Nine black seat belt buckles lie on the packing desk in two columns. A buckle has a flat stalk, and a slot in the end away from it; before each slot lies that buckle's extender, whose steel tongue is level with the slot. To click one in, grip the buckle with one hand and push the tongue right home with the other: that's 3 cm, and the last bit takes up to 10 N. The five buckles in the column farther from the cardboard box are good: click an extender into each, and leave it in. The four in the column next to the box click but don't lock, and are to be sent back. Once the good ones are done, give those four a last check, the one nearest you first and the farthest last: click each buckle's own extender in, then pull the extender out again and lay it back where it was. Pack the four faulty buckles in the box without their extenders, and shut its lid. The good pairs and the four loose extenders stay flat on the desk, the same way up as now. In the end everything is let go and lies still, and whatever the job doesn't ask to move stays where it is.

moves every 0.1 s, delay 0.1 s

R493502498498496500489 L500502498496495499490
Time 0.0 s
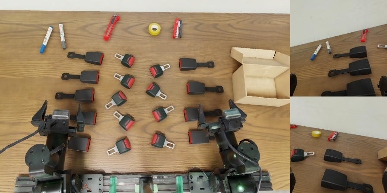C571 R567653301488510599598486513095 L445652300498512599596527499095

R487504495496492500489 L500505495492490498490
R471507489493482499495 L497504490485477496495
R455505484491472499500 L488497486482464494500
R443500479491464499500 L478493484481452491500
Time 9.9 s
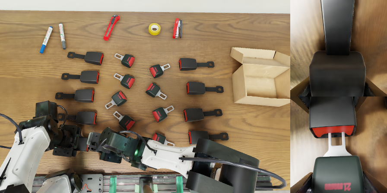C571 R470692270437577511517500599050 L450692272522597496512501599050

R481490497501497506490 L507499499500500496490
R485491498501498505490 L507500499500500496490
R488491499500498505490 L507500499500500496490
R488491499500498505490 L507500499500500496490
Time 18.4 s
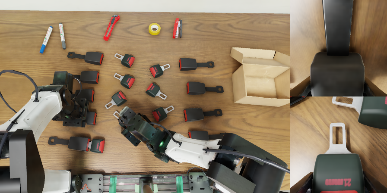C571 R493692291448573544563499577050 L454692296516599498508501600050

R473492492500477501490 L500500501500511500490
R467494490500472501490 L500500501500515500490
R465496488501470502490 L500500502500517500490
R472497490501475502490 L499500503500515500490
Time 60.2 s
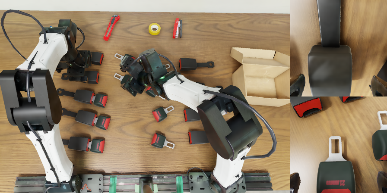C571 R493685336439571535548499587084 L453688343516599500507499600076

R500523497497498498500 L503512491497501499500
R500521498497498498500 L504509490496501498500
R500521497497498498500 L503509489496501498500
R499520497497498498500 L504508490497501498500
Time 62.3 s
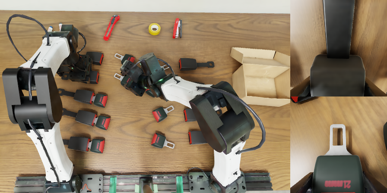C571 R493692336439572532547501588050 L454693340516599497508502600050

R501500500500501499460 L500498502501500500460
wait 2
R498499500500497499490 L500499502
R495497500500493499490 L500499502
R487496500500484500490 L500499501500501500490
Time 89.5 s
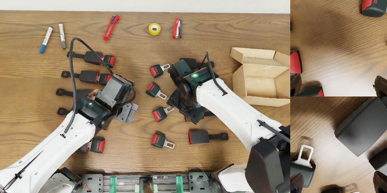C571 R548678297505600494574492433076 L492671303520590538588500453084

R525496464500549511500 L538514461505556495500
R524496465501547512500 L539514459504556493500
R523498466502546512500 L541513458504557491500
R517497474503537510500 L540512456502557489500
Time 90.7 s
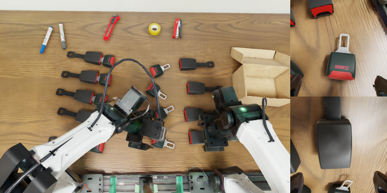C571 R562679276483598494504494400076 L520677278563575482473499404084

R500499502 L507500493497507496500
L507501494497506497500
L506501494496505497500
L505501495497504498500
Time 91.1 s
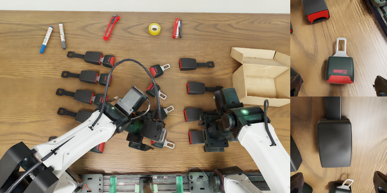C571 R562678276483598496503496400076 L521677277565573479468501405084

L503500497498502498500
L502500499
hold
hold
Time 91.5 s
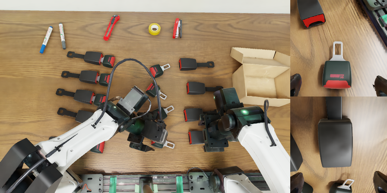C571 R562678276483598496503497400076 L522677275565571474464499407084

hold
hold
R503506500500499500508 L502508499
R506513501500498500508 L505515496
R507525500 L503530492
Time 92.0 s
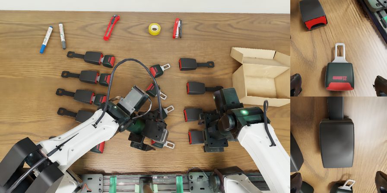C571 R562679277483598498503498400082 L524677276567570476464502407084

R507533499498497500500 L498544488496499504500
R504533496497497500500 L493546490494498506500
R503528496496498500500 L491540493494498506500
R502518497497498500500 L492528495496497505500
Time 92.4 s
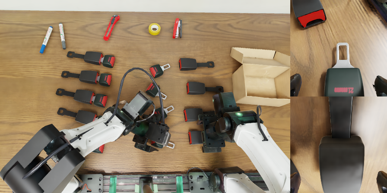C571 R563689278482598499504499400084 L527687276568569475462503407084

R502513497497499500500 L491521495497498504500
R502507498 L490514495497498504500
R502504498 L491511495497498504500
R501503498 L491509494498498504500
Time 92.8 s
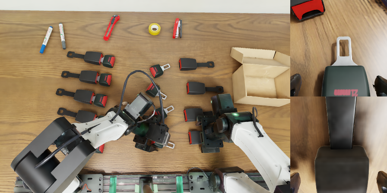C571 R563692278483598498504499400084 L527691276567570474462502407084

R501503498 L492509494498498504500
R501503498 L491509495498498504500
R501503498 L491509495498498504500
R501502498 L493507497498498503500
L495505498499498502500
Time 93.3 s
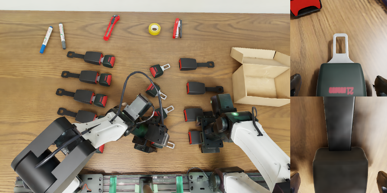C571 R564692277483598497504497400084 L525692275566570474463500407084

L497503499
L498502500
L500500501
hold
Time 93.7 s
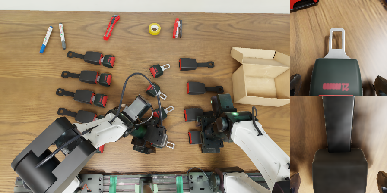C571 R564693277483598496505497400084 L524693274565571474464499407084

hold
R500500500500500500460 L501499500500500500460
R500500500500500500460 L500499500500500500460
R500500500500500500460 L500499500500500500460
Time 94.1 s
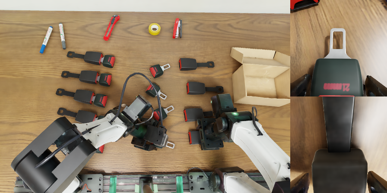C571 R564693277483598496505497400056 L524693274565571474464499407057

R500500500500500500460 L500499500500500500460
R500500500500500500460 L500499500500500500460
R500500500500500500460 L500499500500500500460
hold
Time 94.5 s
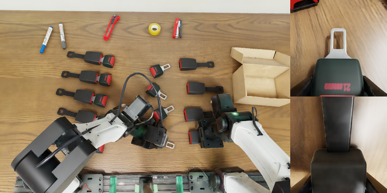C571 R564693277483598496505497400049 L524693274565571474464499407051

hold
L503498501500496500490
L505497501500492500490
L510496502500482500490
L513495502500474501490
L516498503498469502490
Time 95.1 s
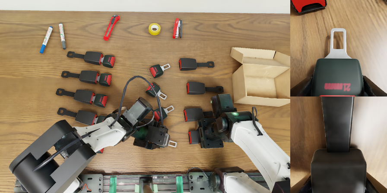C571 R564693277483598496505497400049 L527693275569570482473502404051

L517500507496466502490
L515500509496473502490
L512500509496482502490
L509499509498489501490
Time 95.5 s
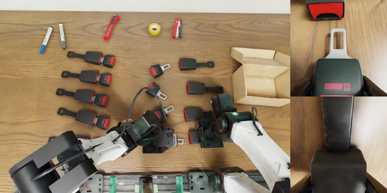C571 R564693277483598496505497400049 L533693274570571498497500400051

L510499508500494501490
L509499508501496500490
L508499507502497500490
L506499506
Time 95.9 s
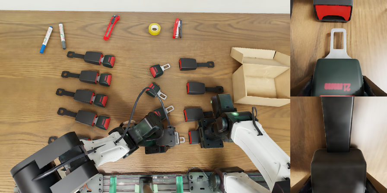C571 R564693277483598496505497400049 L534693275570572501503498400051

L505499506
L505499506
L505499506
L505499506
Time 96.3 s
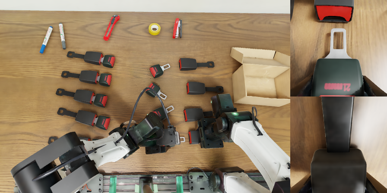C571 R564693277483598496505497400049 L534693275570572502504499400051

L503499504
L502499502
L501499501
L501499501
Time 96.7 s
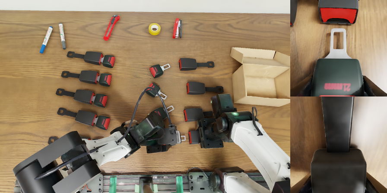C571 R564693277483598496505497400049 L535693276570572503505499400051

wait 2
L503499501
L506499501500501499490
L509499500
L511498500500502499490
L515498499500503498490
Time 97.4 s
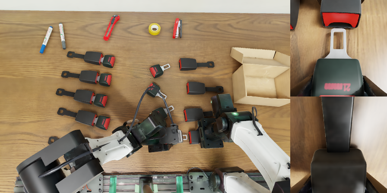C571 R564693277483598496505497400049 L537693277570572504505500400051

L519498499499503497490
L520498499499503497490
L519498498499502497490
R496499500500499502490 L519495498500502496490
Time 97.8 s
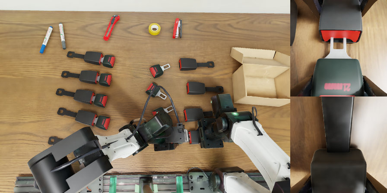C571 R564693277483598496505497400049 L543693278571570503503501400051

R492498500500499505490 L519491498500502495490
R492499500500499504490 L516491499500502495490
R492499500500499504490 L515491499501502495490
R492499500500499504490 L511491499501502496490
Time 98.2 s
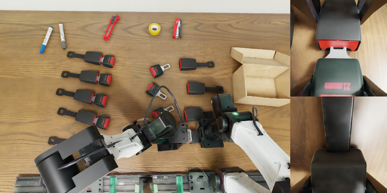C571 R564693277483598496505497400049 L545693277572569502503500400051

R493499500500499504490 L511491499501502496490
R492499500500499504490 L511491499501502496490
R492499499500499504490 L511491499501502496490
R493499500500499504490 L510491499501502496490
R494499500500499504490 L508492499501502496490
R494499500500500504490 L508492499501502497490
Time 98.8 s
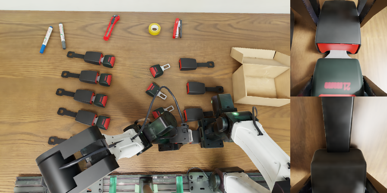C571 R564693277482598496505497400049 L546693277572569502503500400051

R494499500500500504490 L507492499501502497490
R494499499500500504490 L508492499501502497490
R494499499500500504490 L508492499501502497490
R494499499500500504490 L507492499501502497490
R494499499500500503490 L507492499501502497490
R494499500500500503490 L507492499500502497490
R494499499500500503490 L507492499500502497490
R494499499500500503490 L507492499501502497490
R501500500500500500490 L498498499500501502490
R507501500500500496490 L489504499499500507490
R507501500500500496490 L480504498499500506490
R506501500500500496490 L470503498500500505490
R506501500500500496490 L462501497500500503490
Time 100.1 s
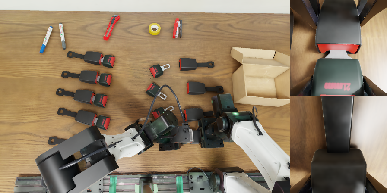C571 R564693277482598496505497400049 L546693277571571501503499400051

R508501500500501495490 L458499495500501502490
R514502501500501492490 L465501495
R517503501500501489490 L474503495
R516502501501500490490 L481504494
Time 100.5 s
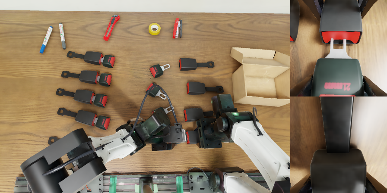C571 R561692277477597496505497400049 L540692277571571502503501400051

R514502502501500491490 L483503494
R512501501501500493490 L483503495
R511501501501500493490 L483502495
R510501501501500493490 L487502496
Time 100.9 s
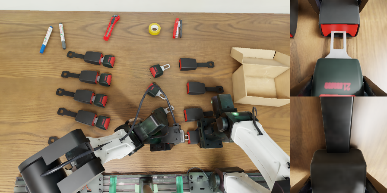C571 R563693277480598496505497400049 L538692277570571502502501400051

R508501501500500495490 L492503496
R506501501500501496490 L495504497
R506501501500501496490 L496504498
R505501500500500497490 L498502500
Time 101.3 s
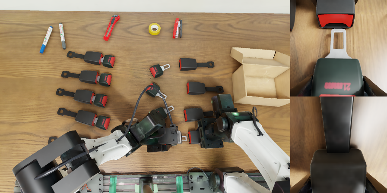C571 R563693277481598496505497400049 L536692276570571501501500400051

R506501500500501497490
R505501500500501497490
R505501500500500497490
R505501500500500497490
R505501500500500497490
R505501500500500497490
R505501500500500497490
R505501500500500497490
R506492502500500497490 L497500499500503500490
R507483503500500497490 L494499499500506500490
R509463509502501498490 L487497498500514499490
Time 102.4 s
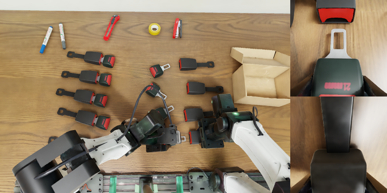C571 R565692276485599495505495400049 L534693276569572500501499400051

R506444520506501503490 L483495496501522498490
R513435541511502506490 L482497495502527497490
R521435551513502507490 L485499495503529496490
R528439554512500508490 L491500496504525495490
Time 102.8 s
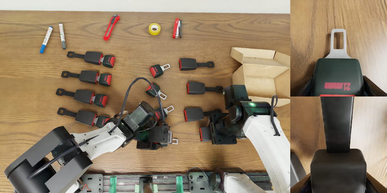C571 R573677280490599495500495400049 L526693275566573486484495401051

R531443553510499508490 L498500498504520495490
R535455557511498508490 L503500499503514496490
R538466562512499508490 L505500501502508497490
R540482564513499509490 L507500502501505497490
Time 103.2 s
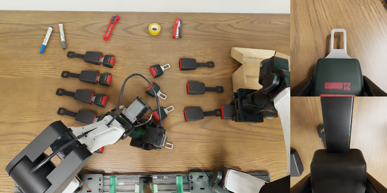C571 R588662296491600502496501400049 L523693274564573476467498406051

R541491564513499509490 L507500503500503498490
R541496565513499509490 L507500503499502498490
R541495568515500508490 L507499503
R531493558514500508490 L505499502
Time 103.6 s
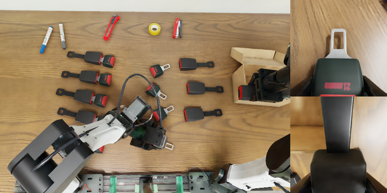C571 R606662314490599506492506400049 L524693274565572475464499407051

R521491546513499508490 L503499502
R506489531511498508490 L502499501
R497488521510498508490
R492488515509498508490
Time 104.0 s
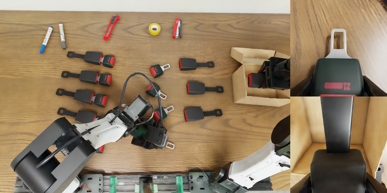C571 R616664324490599511492510401049 L525693274565571474464499407051

R492488515509499508490
R492488514509499508490
R493488514508499508490
R493490512507499507490
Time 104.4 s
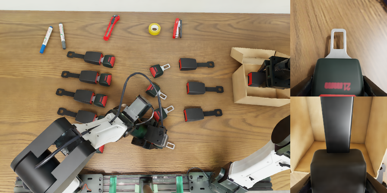C571 R616663325489598513492513401049 L525693274565571474464499407051

R492494509505499506490
R492498505503499505490
R494499503502500504490
R496499502
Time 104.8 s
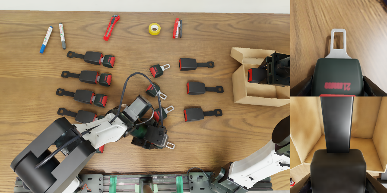C571 R615661328484597518492517402049 L525693274565571474464499407051

R498500501
hold
hold
hold
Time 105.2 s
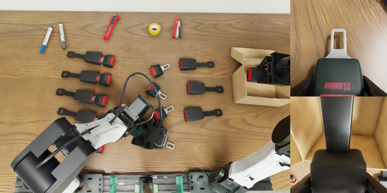C571 R614661328483597519492518402049 L525693274565571474464499407051

R505502500501500499490
R509503500503500499490
R516510501507499499490
R520518501509498499490
R510531499506498500490
R499538500503498500490
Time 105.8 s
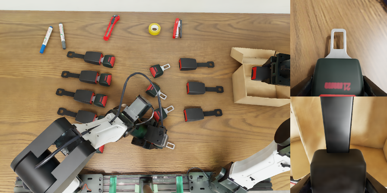C571 R621664331486595528491527404049 L525693274565571474464499407051

R492541503502498501490
R490543504
R490544504
R489545503497499502490
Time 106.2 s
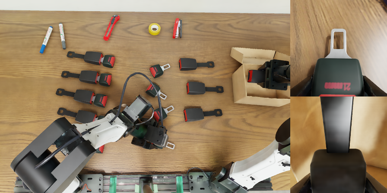C571 R623675333488593533491532406049 L525693274565571474464499407051

R488538502497500502490
R489532501
R491524499498500501490
R493519498
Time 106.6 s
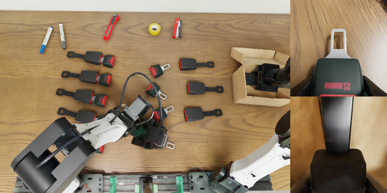C571 R622685335487594533491532406049 L525693274565571474464499407051

R492514496
R492510496
R492509496
R492508496
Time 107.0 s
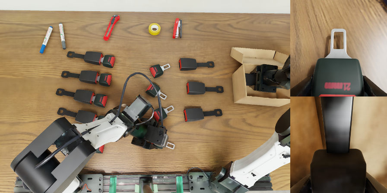C571 R623687336487593533491532406049 L525693274565571474464499407051

R492508496
R492508496
R493507496
R495505498
R498502499
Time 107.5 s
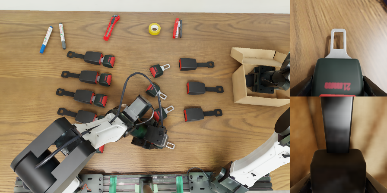C571 R621689335486594532491531405049 L525693274565571474464499407051

hold
hold
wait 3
R500500500501500500514 L500501500500500500530
R500500500501500500513 L500500500500500500530
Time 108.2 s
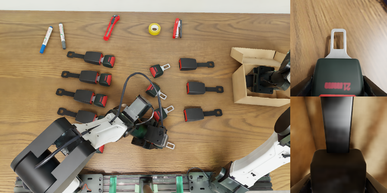C571 R621690335486594531491530405049 L525693274565571474464499407053

R500499500500500501511 L500500500500500500524
hold
hold
hold
